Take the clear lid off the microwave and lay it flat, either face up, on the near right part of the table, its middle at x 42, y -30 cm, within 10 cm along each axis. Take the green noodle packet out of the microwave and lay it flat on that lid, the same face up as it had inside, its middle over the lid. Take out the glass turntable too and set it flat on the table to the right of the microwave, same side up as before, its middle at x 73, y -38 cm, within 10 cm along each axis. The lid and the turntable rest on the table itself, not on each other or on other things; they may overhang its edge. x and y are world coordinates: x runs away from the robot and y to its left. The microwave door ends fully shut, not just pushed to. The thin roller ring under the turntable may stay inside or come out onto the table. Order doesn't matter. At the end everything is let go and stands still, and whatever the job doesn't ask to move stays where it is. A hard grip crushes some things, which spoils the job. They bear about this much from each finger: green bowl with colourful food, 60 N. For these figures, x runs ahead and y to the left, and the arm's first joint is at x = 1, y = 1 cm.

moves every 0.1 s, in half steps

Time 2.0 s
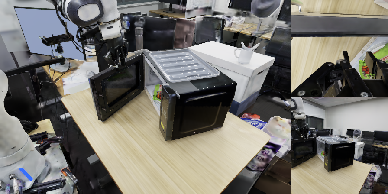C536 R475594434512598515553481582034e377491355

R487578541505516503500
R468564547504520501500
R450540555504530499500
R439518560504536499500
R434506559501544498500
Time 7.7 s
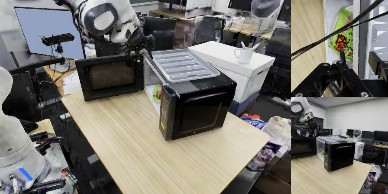C536 R505586438538588528586455525044e388491360

R533492498511498495500
R530492497509498495500
R530494497509498495500
R530492497509498495500
R525492499510498497500
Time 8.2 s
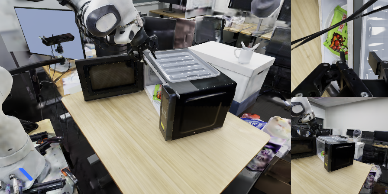C536 R508586437539587530585453525044e390491361

R519494501508498498500
R514494504508498498500
R512494505508498498500
R510494505508498498500
R510494505505498496500
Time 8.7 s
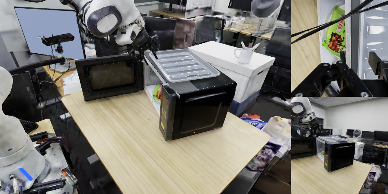C536 R509586437539587531585453524044e391491361

R507494504
R506498505
R501498504
hold
hold
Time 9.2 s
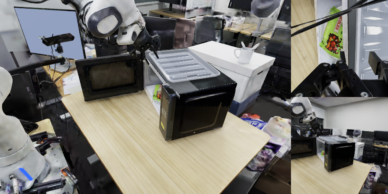C536 R510585437540586532584451524044e391491361

hold
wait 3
R507508502500498508500
R516514506501498516500
R526530509500496527494
R536540514500494535494
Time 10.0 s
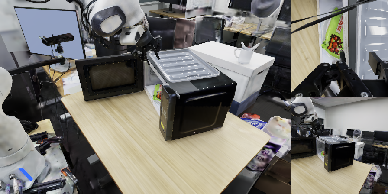C536 R512587438534588533587457525042e395492361

R534542515500496527494
R529538514501496518500
R516526510501498510500
R502514506500498506500
R496500501
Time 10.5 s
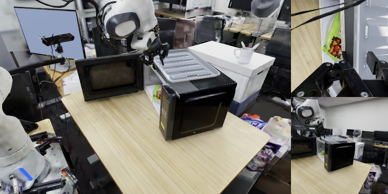C536 R517593440526590534590465525038e405493363

R494494500
R491494498499500502462
R491496498499500502462
R491496497499500502462
R499496498500500500475
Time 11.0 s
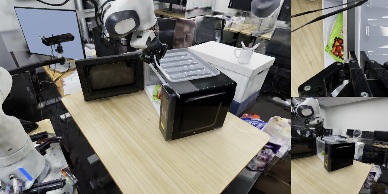C536 R515592440524591534590466527011e404493363

R501498498500502500488
R501498496500502500490
R501498496500502500490
R501498496500502500490
R501498496
R501498496
R501498496
hold
R493476496502502493490
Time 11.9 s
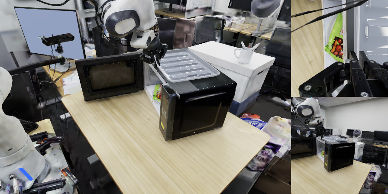C536 R516592439524591534590466526010e403493363

R484452494504502486490
R477440494506502484490
R470434490505500482490
R469452486502500485490
R475472485499498490490
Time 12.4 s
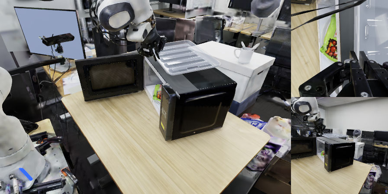C536 R514584440530588536588460524010e398492361

R481488485500500492490
R486498488
R489500491
R489498491
R489496493
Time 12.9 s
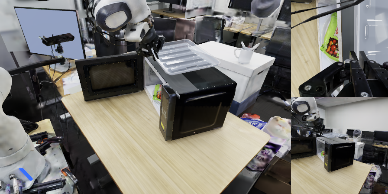C536 R513584439531588536588459524010e396492361

R490494495
R493494498
R496496499
hold
hold
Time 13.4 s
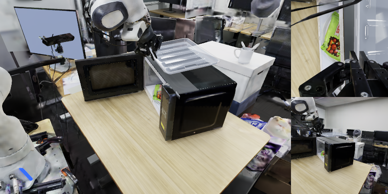C536 R512582438533587536587457524010e393491360

R503502503
R503502503
R503502503
R505502503
R505502503
R505502503
R505502503
R500502487
R496502474
R490502445499498502490
R483502415
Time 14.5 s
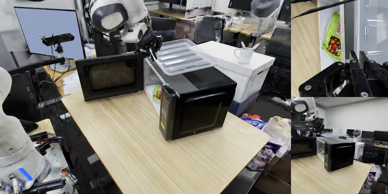C536 R512583436532587537587457525010e393491360

R473496395
R462492388
R451490387
R448490390497500505490
R448490390
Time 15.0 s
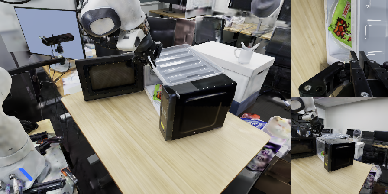C536 R510584417532588536587458525010e385491355

R449492392
R451492394
R452492395499498504490
R452492395
R452492397
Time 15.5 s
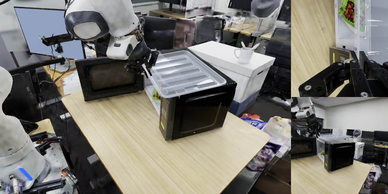C536 R505584399531588535588459525010e375492350

R452492397499498504490
R450492398
R450492398
R452492395497496505490
R452494395497496505490
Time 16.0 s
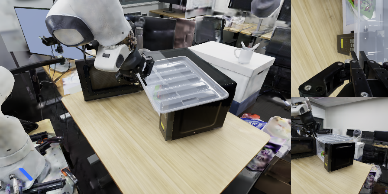C536 R500583381530588537588460525010e367493347

R451494394495496506490
R453496393495498504490
R451496394493498504490
R451496394493498504490
R449496394493496504490
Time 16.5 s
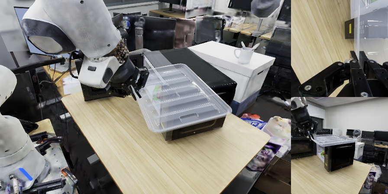C536 R496583363529588537588461525010e362495346

R449496394495496506490
R450496396495496506490
R450498396495498506490
R452496395495498506490
R452496397493498506490
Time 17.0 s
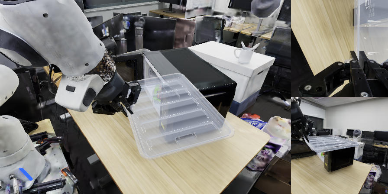C536 R491584345528589537589461525010e359496345

R454502397493496506490
R459508398493496506490
R461514399495496506490
R468536407496498507490
R473556416495498510490
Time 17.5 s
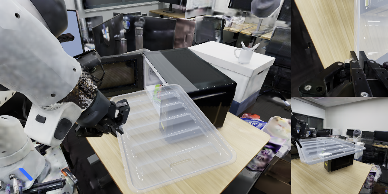C536 R486586329530588537588460526010e358496344

R477574423493496512490
R483594438493496512490
R491606450491498511490
R497612461492498509490
R502612479494498508490
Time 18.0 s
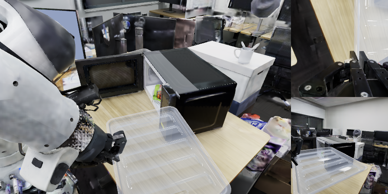C536 R483602320527590535589463527010e368494342

R508610491498498507490
R510608497
R511608497
R509608495
R509610495
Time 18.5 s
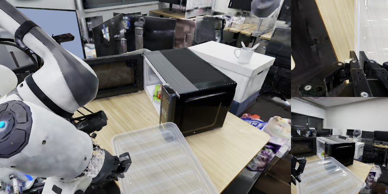C536 R485620320526590536589463527010e384491340

R508610493497500505490
R508612493495498506490
R510610491496498507490
R512604490496498507490
R515592487495498506490
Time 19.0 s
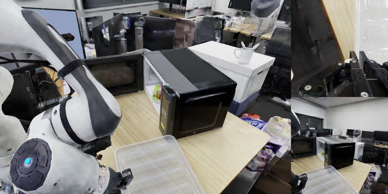C536 R485639321527590536589463526010e405493343

R515580487495496506490
R514566492495496506490
R514552498
R515538502
R513530502
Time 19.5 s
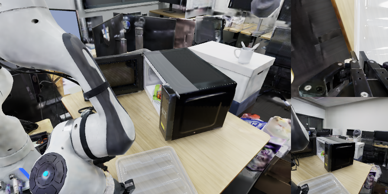C536 R485650320524591533590466528010e420497347

R513526502
R511524503
R511524501
R509522502
R511518501
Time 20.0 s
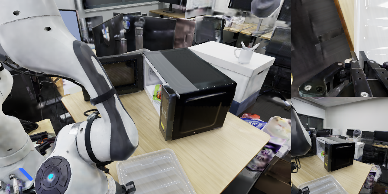C536 R486653320524592532590467528010e425499349

R511516501
R511512501
R510508499506498500490
R508506500506498500524
R508506500506498500524
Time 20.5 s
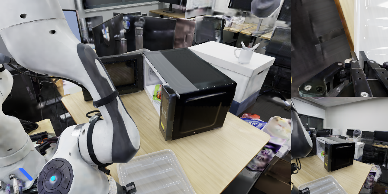C536 R486654320524592532590467528014e426500349

R508504500504498501524
R508504500504498501516
R506506498
R501506498
R498506499
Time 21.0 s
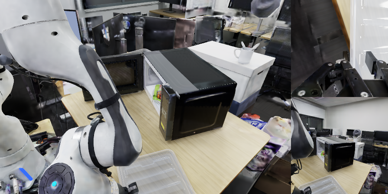C536 R487655320524591534590466528034e428501349

R498504499
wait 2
R498496501
R498496501
R498496501
R498496501
R498496501
R498496501
R498496501
R498496501
R498496501
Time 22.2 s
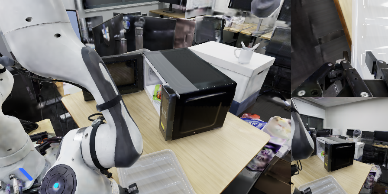C536 R487655320523591534590466529034e428501349

R498496501
R498496501
R498496501
R500496500
R501496502
R501496502
R494472495
R490450488
R489420505502500493500
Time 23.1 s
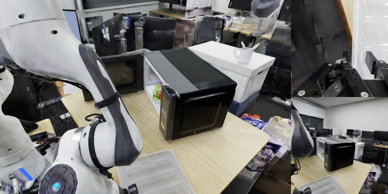C536 R487653318521592534590468530034e425500348

R486398529504496486500
R489410568506492479511
R495432595505490475511
R496456612503486476511
R499476615501484477509
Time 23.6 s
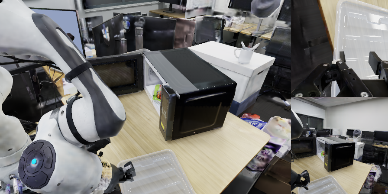C536 R487639329529587540583456534045e406493344

R504484611501484477508
R507488607499486477508
R508486602499486477509
R508484602499488477507
R506482603499488477507
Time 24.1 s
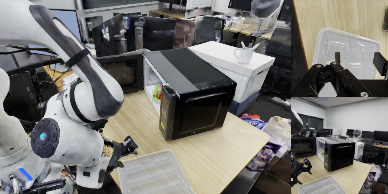C536 R489635348536581545572445542060e400492345

R505482601501488475508
R503482601501486475508
R503482599499486477508
R503482599500488479514
R505484601500490479512
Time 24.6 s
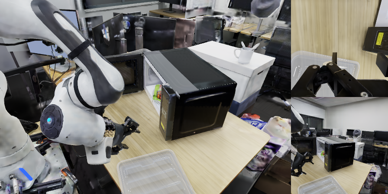C536 R491631366543574552558434547073e398491346

R503486601501490481512
R505490601499492484500
R507490600499492484500
R512490601501494483500
R516492602500496485500
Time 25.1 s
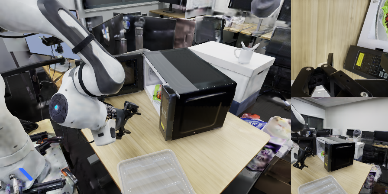C536 R492628385547568557547426549080e398491349

R520496602500496487500
R522500602501496489500
R525508603500498494500
R525518603501500496500
R525526605499502496500
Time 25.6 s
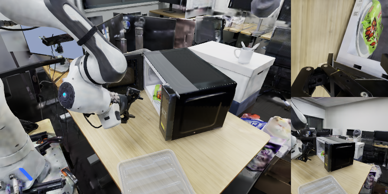C536 R495623402551561561540421546080e399491353

R525534605499502498500
R528536606499502498500
R528538606
R528538608499502498500
R527538609
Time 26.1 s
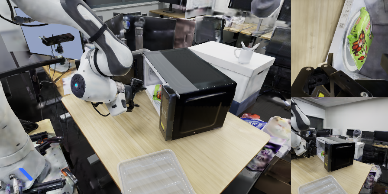C536 R499622420553557563537418544080e404493360

R527538609499504498500
R527540609
R527542609500504500500
R525544605
R518544580496504501500
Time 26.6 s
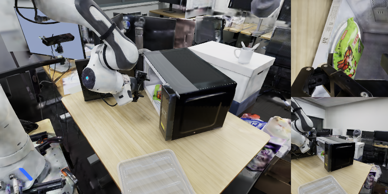C536 R503621438554553565534415540080e410496368

R522550566494504502500
R522554554492504502500
R523556549493504504500
R522556546493504504500
R517556543493504504500
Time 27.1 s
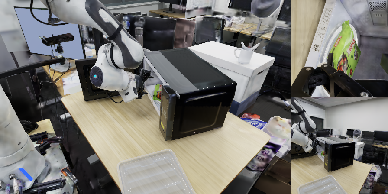C536 R508623445555552566533414540080e414499374

R512554538493504504500
R508552535493504506500
R506552534493506506500
R505550532493506506500
R500548527493506506500
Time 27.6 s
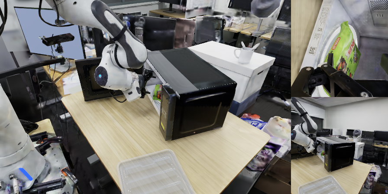C536 R511624449555552566533414540080e417501377

R499548525493504506500e514524546
R501546525493504504500e514524546
R501544523495506506500
R500542521495506506500
R501542516495506506500
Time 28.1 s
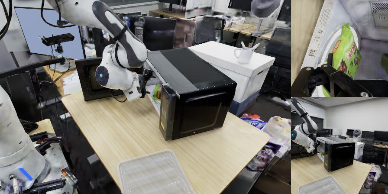C536 R511625450554552566532415541080e417502379

R500540515495506506500
R500540513495506506500
R497538511495506506500
R498530509497504503500
R499518502
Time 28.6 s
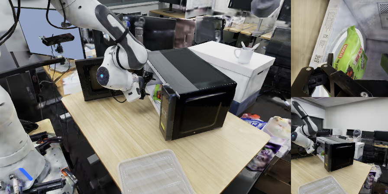C536 R511630453555555563536416541080e419504382

R501506498
R503496495
R500490494
R499490496
R497492497
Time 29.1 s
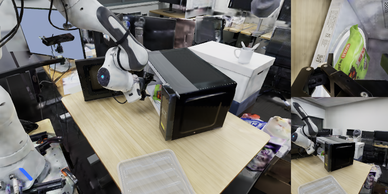C536 R512632452555555563536416542080e419505383

R496492499
R496492499
R496492499
R496492499
R495492497
R495494497
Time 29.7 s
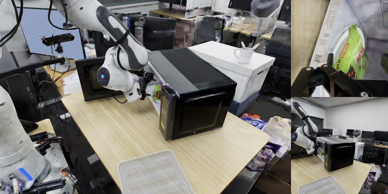C536 R512631453556554563535416541080e419504383

R495496497
R493500496
R493502496
R495502497
hold
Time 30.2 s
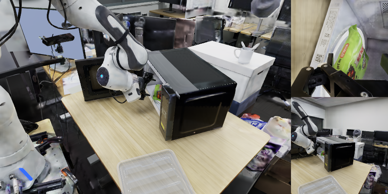C536 R511631452555555563536416541080e419504383

hold
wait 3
R509504503
R519508507500502500500
R534516515500506500500
R551526522500508500500
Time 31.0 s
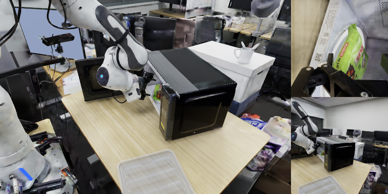C536 R512630452556554563536416540080e419504383

R563536529500510500500
R572550532498512501500
R572558531496510501500e538564572
R567562530494506502500e535564573
R562560527494504502500
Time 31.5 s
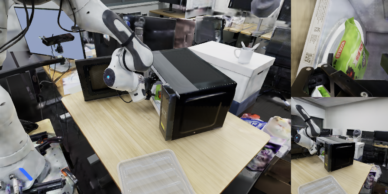C536 R521633455560553560537415538080e423509388

R557554531495504504500
R546546528
R536538523
R526530517
R500500500500500500500
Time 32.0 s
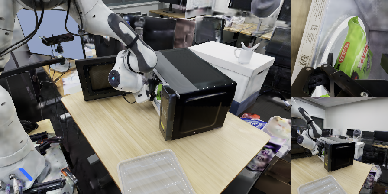C536 R524636457560553560538415538080e425512391

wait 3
R502500501
R507500504498500501500
R513504509499502502500
R518508511497502503500
R523514514
R526518517e502528535
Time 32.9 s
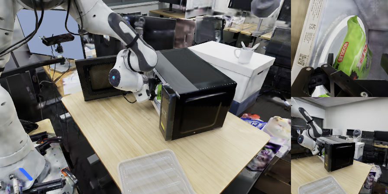C536 R525635457561553559538415538080e425512391

R524522518e503530539
R527530519
R524536524
R523534522
R523534522
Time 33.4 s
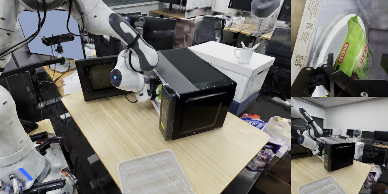C536 R527636457561553559538415537080e425514393

R523532520e502538548
R520530519e499536544
R518528520
R515526521
R515524521
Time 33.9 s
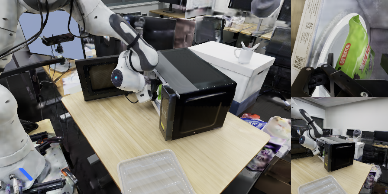C536 R528637458561554558539416537080e425515395

R515522516
R515522516
R511522516
R508520512
R502520506
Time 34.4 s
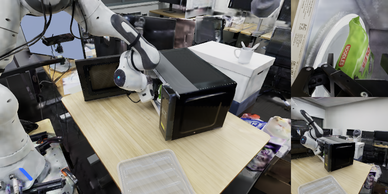C536 R530637460561553559538415537080e425517398

R498520501
R497520497
R496520495
R496520495
R496520495
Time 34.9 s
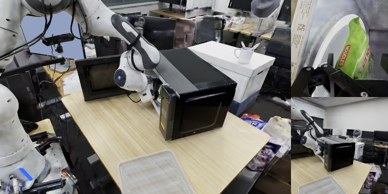C536 R530637461561553559538415537080e425517398

R496520495
R496520495
R496520495
R496520495
R496520495497500503460
R496520495497500503460
R496520495497500503460
R498512499499500502460
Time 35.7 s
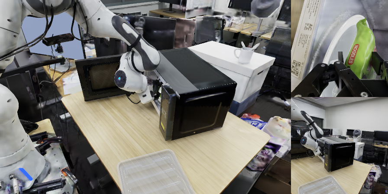C536 R530639460560554558539416538047e426518398

R500502500500500500460
R495506497498500501460
R494508495499500502460
R494508495499500502460
R494508495
R494508495
R494508495
R494508495
R489500493500500500490
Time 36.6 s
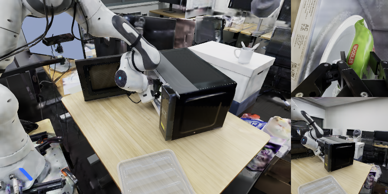C536 R530639461560554559539416538043e425518398

R484492490501500498490
R468474478507498494490
R453456468509496489490
R452454466509496489490
R453452468507496489490
R463454476506498492460e464456471
